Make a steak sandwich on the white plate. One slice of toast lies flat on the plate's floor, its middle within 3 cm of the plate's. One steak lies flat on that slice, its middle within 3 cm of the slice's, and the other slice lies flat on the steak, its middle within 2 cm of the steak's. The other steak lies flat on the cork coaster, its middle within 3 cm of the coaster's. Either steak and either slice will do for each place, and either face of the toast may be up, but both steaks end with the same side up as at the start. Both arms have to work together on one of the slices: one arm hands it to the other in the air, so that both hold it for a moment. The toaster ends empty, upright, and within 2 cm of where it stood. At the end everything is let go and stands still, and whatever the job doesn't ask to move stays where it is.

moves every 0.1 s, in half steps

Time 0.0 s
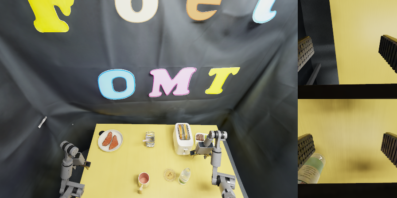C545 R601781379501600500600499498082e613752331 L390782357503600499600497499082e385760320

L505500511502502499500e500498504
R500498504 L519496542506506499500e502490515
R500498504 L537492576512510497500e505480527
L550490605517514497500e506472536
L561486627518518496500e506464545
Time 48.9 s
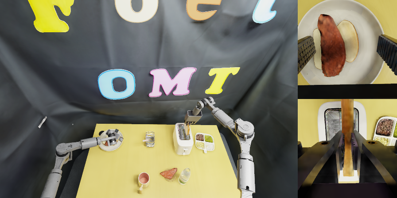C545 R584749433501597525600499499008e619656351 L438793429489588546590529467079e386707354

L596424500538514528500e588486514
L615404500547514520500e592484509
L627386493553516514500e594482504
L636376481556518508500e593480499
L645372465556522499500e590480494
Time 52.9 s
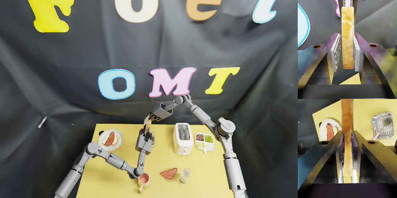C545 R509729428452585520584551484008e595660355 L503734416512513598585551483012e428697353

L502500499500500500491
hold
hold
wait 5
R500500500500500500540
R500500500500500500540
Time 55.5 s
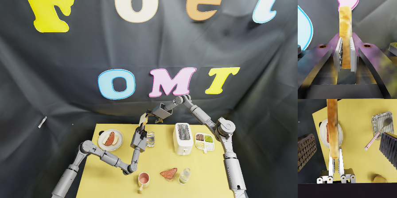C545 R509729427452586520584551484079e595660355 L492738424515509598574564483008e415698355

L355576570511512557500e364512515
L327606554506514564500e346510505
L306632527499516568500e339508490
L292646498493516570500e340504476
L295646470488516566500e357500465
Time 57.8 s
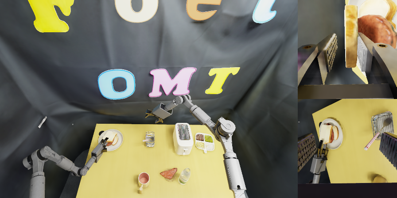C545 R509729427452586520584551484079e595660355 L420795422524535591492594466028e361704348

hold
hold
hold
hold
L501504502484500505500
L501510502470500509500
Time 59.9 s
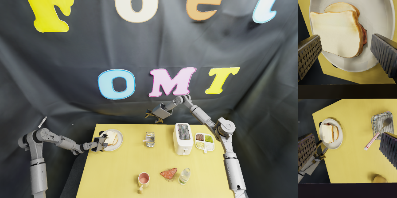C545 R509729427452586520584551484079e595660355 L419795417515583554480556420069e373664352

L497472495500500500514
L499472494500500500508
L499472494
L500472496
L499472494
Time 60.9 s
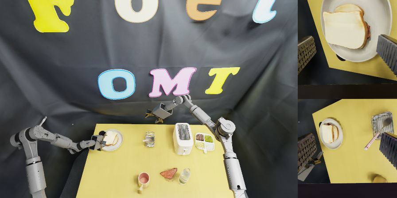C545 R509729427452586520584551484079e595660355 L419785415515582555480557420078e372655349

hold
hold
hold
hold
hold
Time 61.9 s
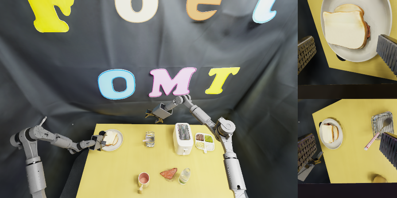C545 R509729427452586520584551484079e595660355 L419785415515582555480557420078e372655349

done
